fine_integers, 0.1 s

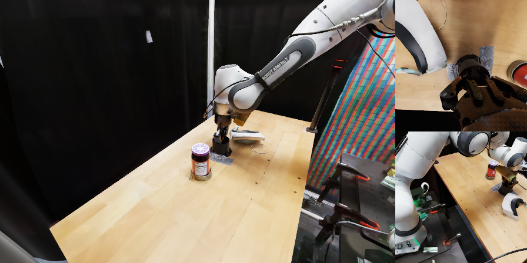R 665 116 43, 0 0 -100, -18 98 0, 25. Camera 351 655 486, 56 -65 -52, -77 -64 -1
66548,11647,4293,2868,-31265,-59,2493

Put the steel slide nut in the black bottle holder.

66476,11537,4804,2849,-31263,-58,2514
